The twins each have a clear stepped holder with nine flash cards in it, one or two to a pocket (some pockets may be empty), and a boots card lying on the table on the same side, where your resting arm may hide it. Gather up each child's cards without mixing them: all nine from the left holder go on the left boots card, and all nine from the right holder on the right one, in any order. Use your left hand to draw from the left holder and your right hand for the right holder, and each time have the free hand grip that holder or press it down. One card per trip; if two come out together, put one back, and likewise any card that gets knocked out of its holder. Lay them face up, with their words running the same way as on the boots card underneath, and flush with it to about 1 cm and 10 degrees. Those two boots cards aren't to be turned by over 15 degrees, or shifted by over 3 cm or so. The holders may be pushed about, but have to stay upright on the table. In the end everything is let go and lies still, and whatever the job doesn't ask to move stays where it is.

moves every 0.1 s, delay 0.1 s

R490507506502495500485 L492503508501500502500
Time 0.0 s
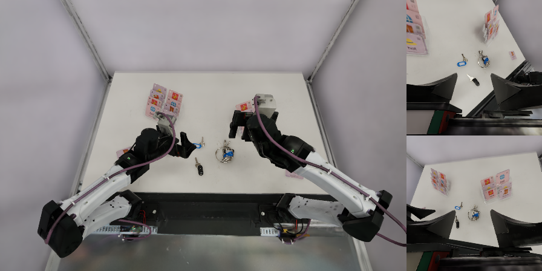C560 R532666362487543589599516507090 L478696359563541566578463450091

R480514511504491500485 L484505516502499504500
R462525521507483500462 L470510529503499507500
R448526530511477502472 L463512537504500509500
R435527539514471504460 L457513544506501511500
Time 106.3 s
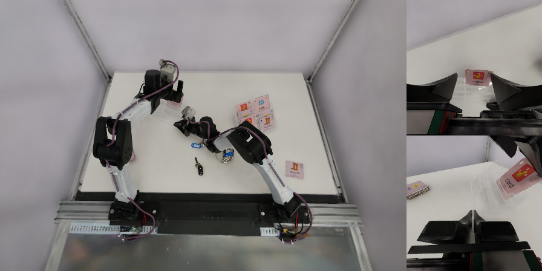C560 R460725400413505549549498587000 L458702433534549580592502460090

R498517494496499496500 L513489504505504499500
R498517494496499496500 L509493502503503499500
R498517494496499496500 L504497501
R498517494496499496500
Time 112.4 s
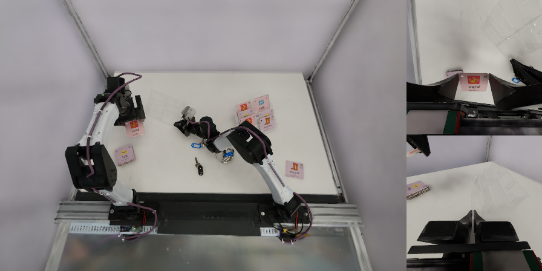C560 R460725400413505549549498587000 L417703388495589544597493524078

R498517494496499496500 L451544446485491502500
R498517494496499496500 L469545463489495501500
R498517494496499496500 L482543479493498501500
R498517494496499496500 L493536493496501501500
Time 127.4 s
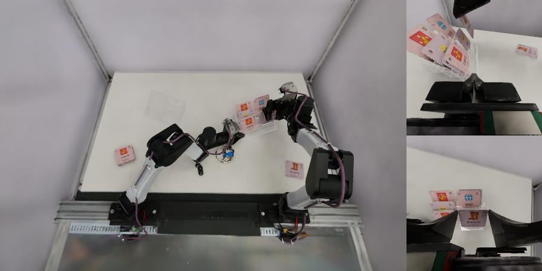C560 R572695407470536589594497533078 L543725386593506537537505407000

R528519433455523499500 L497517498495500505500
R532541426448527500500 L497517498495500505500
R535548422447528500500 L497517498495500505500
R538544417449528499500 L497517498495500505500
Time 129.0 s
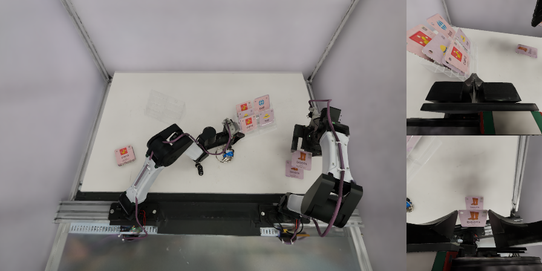C560 R598709355508594533598499478078 L543725386593506537537505407000

R499506492496499500500 L497517498495500505500
R499505494497499500500 L497517498495500505500
R499503497 L497517498495500505500
L497517498495500505500
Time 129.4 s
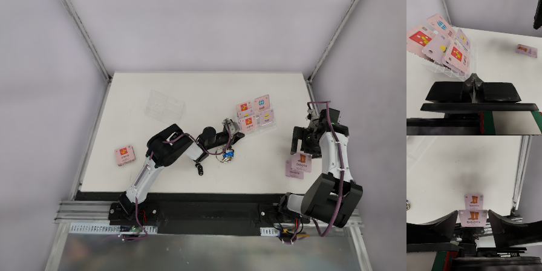C560 R598710353508595530598498479078 L543725386593506537537505407000

L497517498495500505500
L497517498495500505500
L497517498495500505500
R501508501 L497517498495500505500
R502516501 L497517498495500505500
R502528502 L497517498495500505500
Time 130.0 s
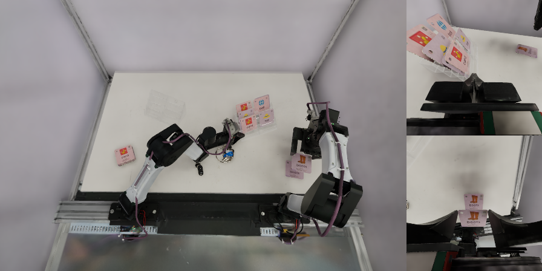C560 R598710353508595529598498479078 L543725386593506537537505407000

R504535506 L497517498495500505500
R506536510503500499500 L497517498495500505500
R507535513504500499500 L497517498495500505500
R507526516506500498500 L497517498495500505500
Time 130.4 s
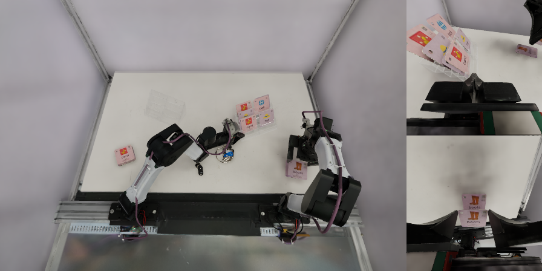C560 R597721349506597525598499480078 L543725386593506537537505407000

R507519516506500498500 L497517498495500505500
R506509515506500498500 L497517498495500505500
R506503514505500499500 L497517498495500505500
R504501511504500499500 L497517498495500505500
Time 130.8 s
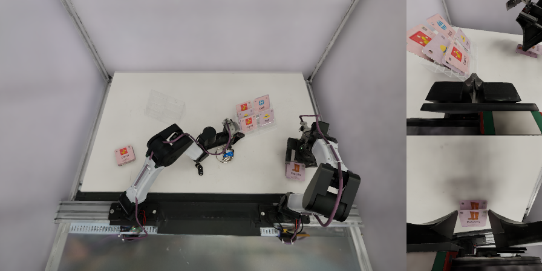C560 R598728351507596526598498479078 L543725386593506537537505407000

R503501509503500500500 L497517498495500505500
R502501508 L497517498495500505500
R502501507 L497517498495500505500
R502501506 L497517498495500505500
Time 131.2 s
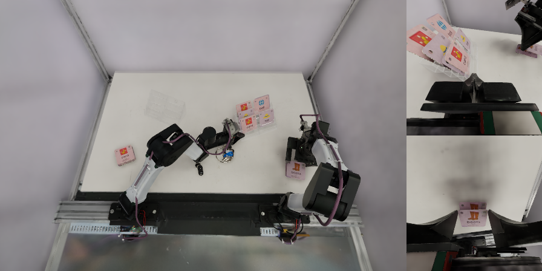C560 R598728352508596527598498479078 L543725386593506537537505407000

R501500505 L497517498495500505500
R501499503 L497517498495500505500
R500499502 L497517498495500505500
L497517498495500505500
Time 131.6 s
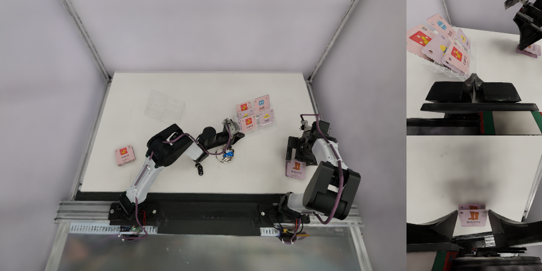C560 R599729353509595528598498479078 L543725386593506537537505407000

L497517498495500505500
L497517498495500505500
L497517498495500505500
R499499501501500500514 L497517498495500505500
R499499500501500500508 L497517498495500505500
R499499500500500500506 L497517498495500505500
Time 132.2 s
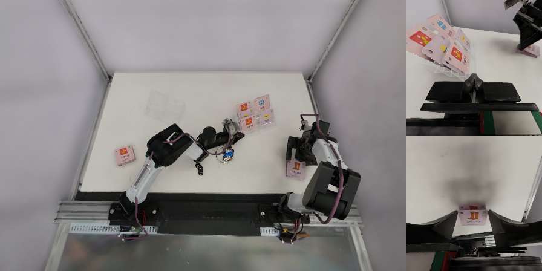C560 R599729353508595529598498479084 L543725386593506537537505407000

L497517498495500505500
L497517498495500505500
L497517498495500505500
L497517498495500505500
R499484501501500500500 L497517498495500505500
R499469502 L497517498495500505500
R482455516509493501500 L497517498495500505500
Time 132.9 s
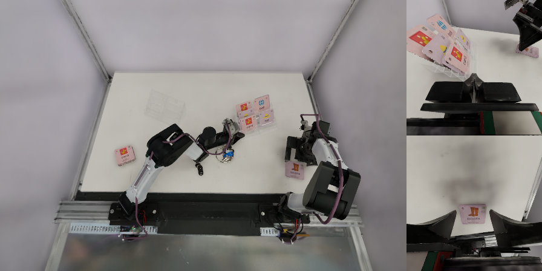C560 R599728353508596528598498479086 L543725386593506537537505407000

R466445532516487501500 L497517498495500505500
R445451544523480503500 L497517498495500505500
R432459552526476505500 L497517498495500505500
R429467558529476506500 L497517498495500505500
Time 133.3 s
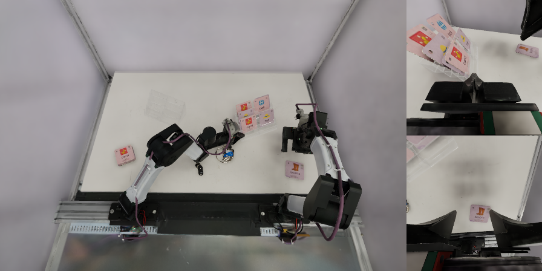C560 R592716360505591541600499491086 L543725386593506537537505407000

R429468566533476506500 L497517498495500505500
R429470571536476506500 L497517498495500505500
R429473573537476507500 L497517498495500505500
R437488567531479506500 L497517498495500505500
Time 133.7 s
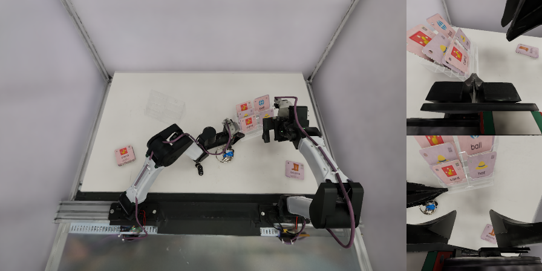C560 R568707378484574565597502523086 L543725386593506537537505407000

R445498562527483506500 L497517498495500505500
R462504549520489504500 L497517498495500505500
R474506537515494503500 L497517498495500505500
R485499524512497502500 L497517498495500505500
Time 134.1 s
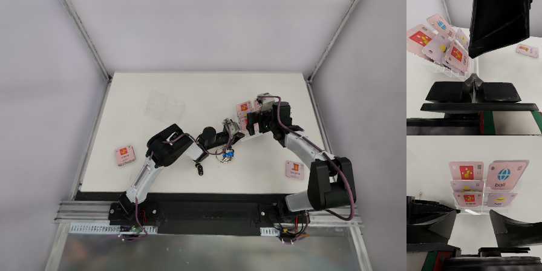C560 R553710392469560574592500538086 L543725386593506537537505407000

R490495515509498502500 L497517498495500505500
R493494508507499502500 L497517498495500505500
R494496505505499501500 L497517498495500505500
R494498503503499501500 L497517498495500505500
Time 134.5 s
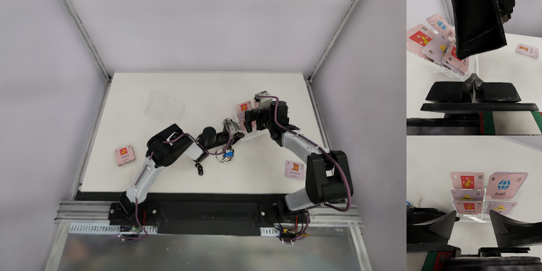C560 R552710396468555577592499539086 L543725386593506537537505407000

R495500502 L497517498495500505500
R495500501 L497517498495500505500
R497501501 L497517498495500505500
R498502500 L497517498495500505500
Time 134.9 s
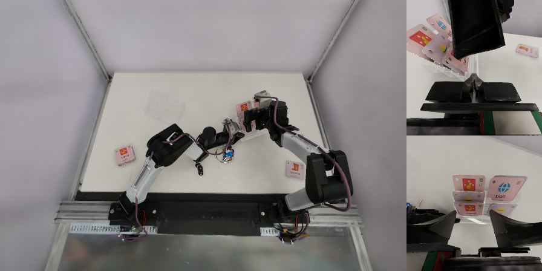C560 R551709397467553578592498540086 L543725386593506537537505407000

L497517498495500505500
L497517498495500505500
L497517498495500505500
L497517498495500505500
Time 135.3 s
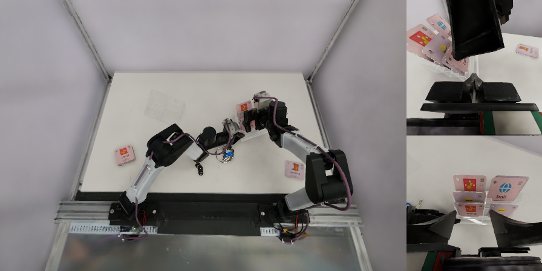C560 R550710397467553578592498540086 L543725386593506537537505407000

R497500500 L497517498495500505500
R493500501 L497517498495500505500
R493501503 L497517498495500505500
R496502506 L497517498495500505500
R500500509 L497517498495500505500
R501498511502503500500 L497517498495500505500
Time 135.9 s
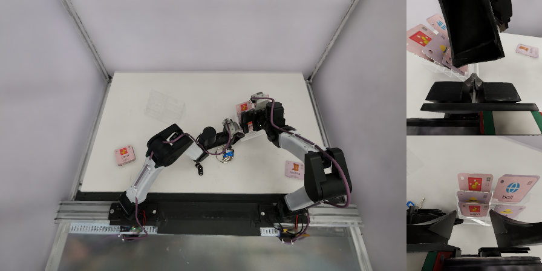C560 R547712397465554576591500542086 L543725386593506537537505407000

R501495512502503500500 L497517498495500505500
R500493513503502500500 L497517498495500505500
R500492514503502500500 L497517498495500505500
R500490515504502500500 L497517498495500505500
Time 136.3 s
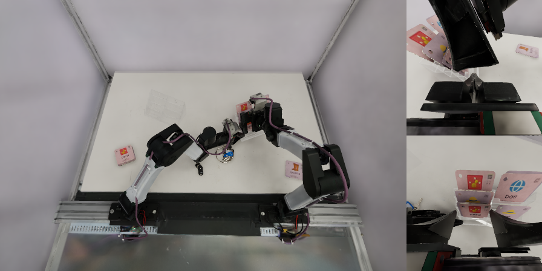C560 R547715397465556575591501542086 L543725386593506537537505407000

R500489514504502500500 L497517498495500505500
R500489514504502500500 L497517498495500505500
R501489513504502500500 L497517498495500505500
R501489512504502499500 L497517498495500505500
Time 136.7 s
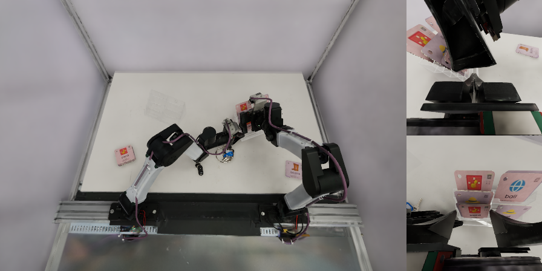C560 R547715398465555576591501542086 L543725386592506538537505407000

R501489512504502499500 L497517498495500505500
R501489512504502499500 L497517498495500505500
R502489511503502500500 L497517498495500505500
R502490509503502500500 L497516498495500505500
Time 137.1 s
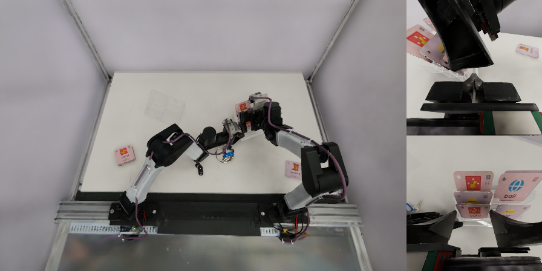C560 R546715399465555576591501541086 L543726386592506538537505407000

R503491506503501500500 L497516498495500505500
R502493504 L497516498496500505500
R502498500 L497516498496500505500
R502501498 L497516498495500505500
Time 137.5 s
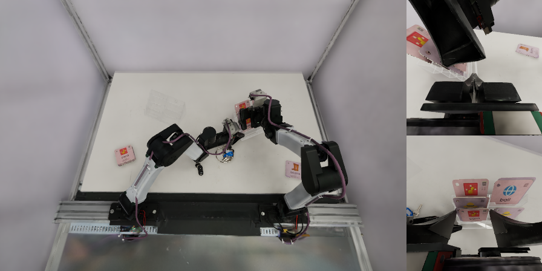C560 R546712402466552578592499540086 L543726386592506538538505407000

R502501497 L497516498495500505500
R502501497 L497516498496500505500
R501501497 L497516498496500505500
R500501497 L497516498495500505500
R500501497 L497516498495500505500
R500501497 L497516498496500505500
R500501497 L497516498496500505500
R500501497 L497516498495500505500
R501501497499500499487 L497516498495500505500
R501501498499500499487 L497516498495500505500
R501501498500500499490 L497516498495500505500
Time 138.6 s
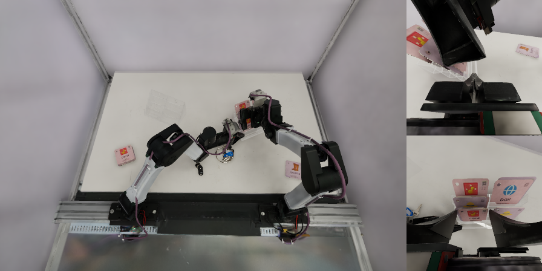C560 R546712401466553578592499540079 L543726386592506538538505407000

L497516498496500505500
L497516498496500505500
L497516498496500505500
L497516498495500505500
R500499499 L497516498495500505500
R500496499 L497516498496500505500
R499490502 L497516498496500505500
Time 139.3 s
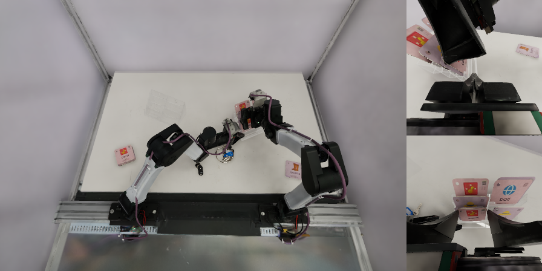C560 R547712401466553578591499540073 L543726386592506538538505407000

R498484505 L497516498495500505500
R496470510 L497516498495500505500
R495455514 L497516498495500505500
R505443506497504500500 L497516498496500505500
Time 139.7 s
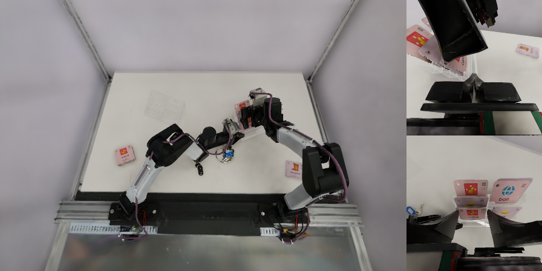C560 R546709402466554577591499540073 L543726386592506538538505407000

R515440494491507499500 L497516498496500505500
R533463471480514498500 L497516498495500505500
R548489454469520497500 L497516498495500505500
R559520440460526497500 L497516498496500505500
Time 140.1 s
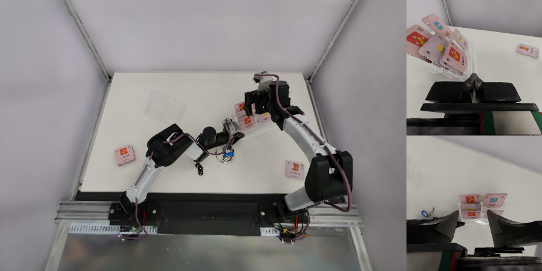C560 R550689402470556577593500536073 L543726386592506538538505407000

R561536434455528497500 L497516498496500505500
R559540431455528497500 L497516498495500505500
R557537431457527497500 L497516498495500505500
R556536433463524497500 L497516498496500505500
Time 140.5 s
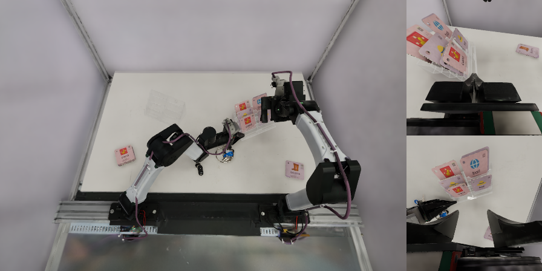C560 R568695386490582557599505511073 L543726386592506538538505407000

R555538435468520497500 L497516498496500505500
R554541436473516498500 L497516498495500505500
R553545433475513499500 L497516498495500505500
R546543438479509499500 L497516498496500505500
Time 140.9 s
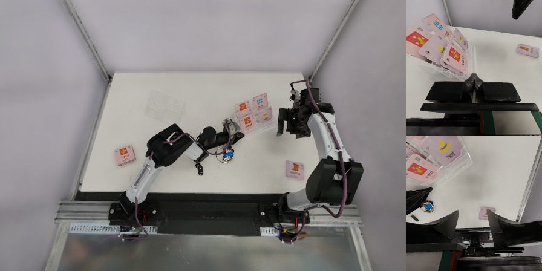C560 R586705370501594534599503488073 L543726386592506538538505407000

R540538447483506498500 L497516498496500505500
R524537465489502498500 L497516498495500505500
R513538479492500499500 L497516498496500505500
R505533493496498499500 L497516498496500505500
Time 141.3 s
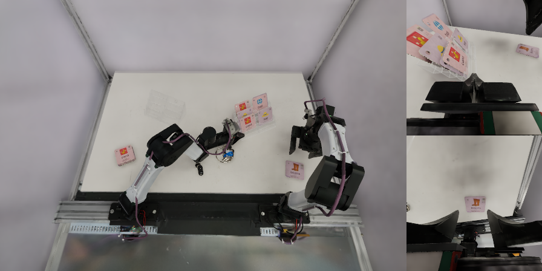C560 R598716355504598518598500478073 L543726386592506538538505407000

R504527500 L497516498495500505500
R504522502 L497516498495500505500
R503520500 L497516498496500505500
R502516498 L497516498496500505500
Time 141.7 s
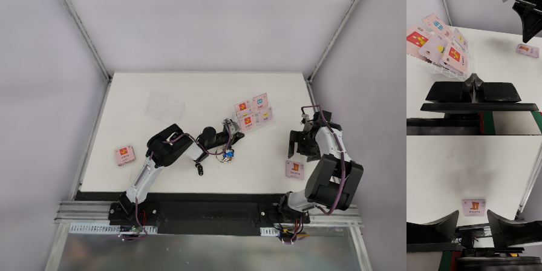C560 R598722354505598519598499480073 L543726386592506538538505407000

R501513497497501500500 L497516498495500505500
R500512496496501500500 L497516498495500505500
R500511495496501501500 L497516498495500505500
R500510495495501501500 L497516498496500505500
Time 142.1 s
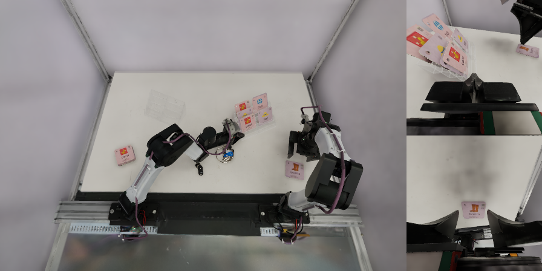C560 R599723355505598520598499480073 L543726386592506538538505407000

R500510495495501501500 L497516498495500505500
R499509495496501501500 L497516498496500505500
R500506496497501500500 L497516498496500505500
R500502497 L497516498496500505500
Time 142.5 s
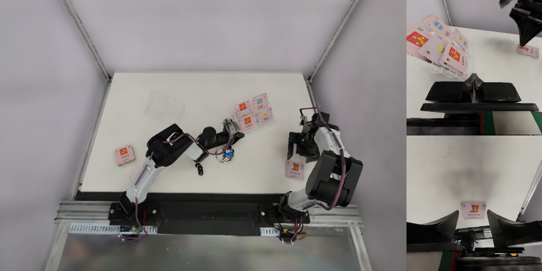C560 R599725355505598517598499480073 L543726386592506538538505407000

L497516498495500505500
L497516498496500505500
L497516498496500505500
L497516498495500505500
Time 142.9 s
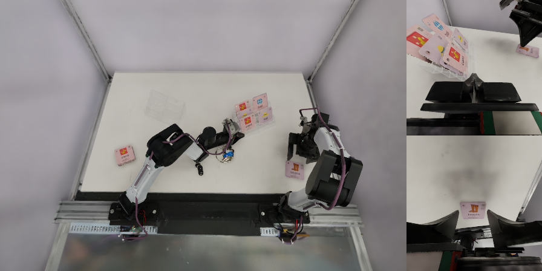C560 R599726354505599516598498480073 L543726386592506538538505407000

R499486500500500501514 L498504498495500505500
R499472501500500501514 L498491499496500505500
R485459513508495502510 L499486499496500505500
R472449528516489502500 L500482500496500504500
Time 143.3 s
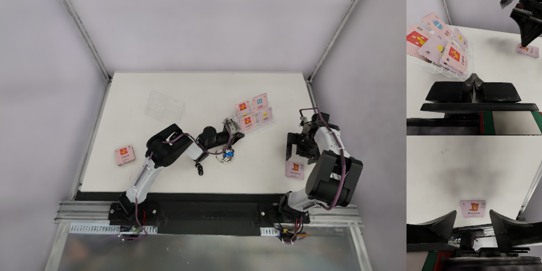C560 R599724354505599515598498480086 L543726386592508538537504407000

R454452540525483503500 L499482503
R439456548531478506500 L498482507
R434463555535476508500 L498482508
R434468560537476508500 L500482507
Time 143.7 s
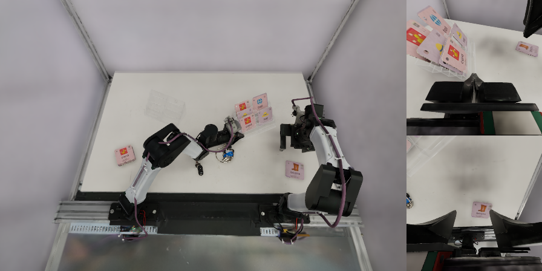C560 R587713363501594534600500497086 L543726385592514537537502407000

R434475561537476509500 L499484507
R433476562538475509500 L499486507
R433475565540475509500 L500488507
R433473567541475509500 L499490507
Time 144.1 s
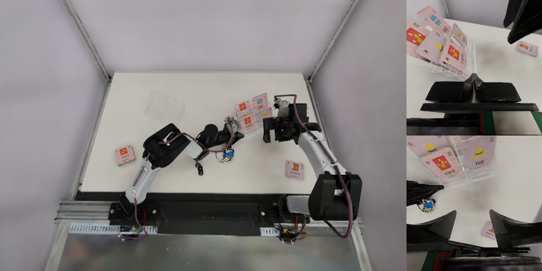C560 R569710376485580558598504521086 L543726385592514537537502407000

R440479565537478508500 L500494507
R448488560531481507500 L500498507
R463494548524487505500 L498507506
R473494537518491504500 L497517506
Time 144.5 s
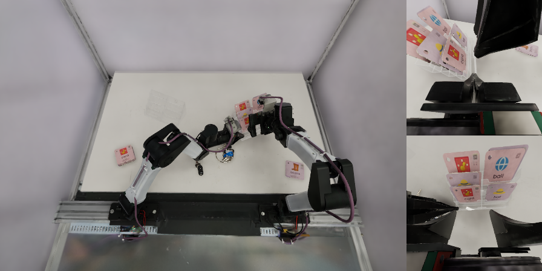C560 R555712391469562572592502538086 L543726385592513537537502407000

R481487525515493503500 L496516506
R485483517512494503500 L496516505
R487482510510494502500 L495516505497499503500
R488485507508495502500 L494516506496499504500
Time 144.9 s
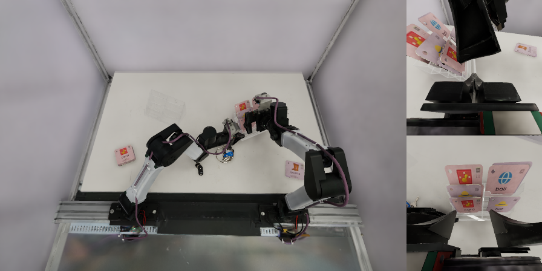C560 R552713397467556576592500540086 L543726385593507536536504407000

R488487505506495502500 L494516506496499504500
R489488504506495502500 L494516506496499504500
R490490503505495501500 L494516506496499504500
R494492502504496501500 L494516506496499504500
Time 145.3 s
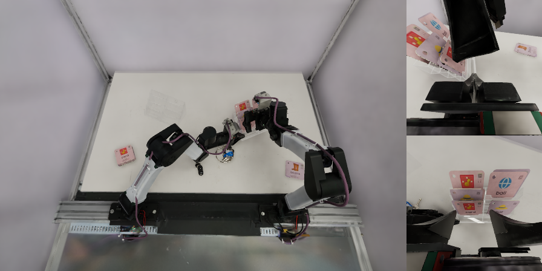C560 R550712398464553577591500542086 L544726385593507536536504407000

R497495501502498500500 L494516506496499504500
R499497500 L494516506496499504500
L494516506496499504500
L494516506496499504500
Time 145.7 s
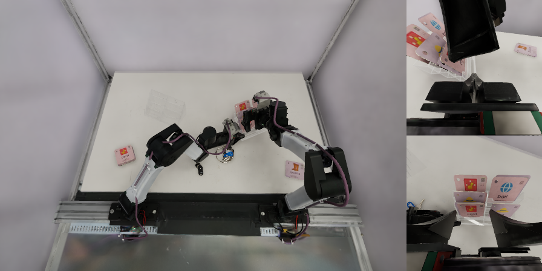C560 R549710398462551577590500545086 L543726385593507536536504407000

L494516506496499504500
L496490503495496505500
L497465499494493506500
L497466499494494506500
L497467502497494503500
L500470509502496497500
L502472514504497495500
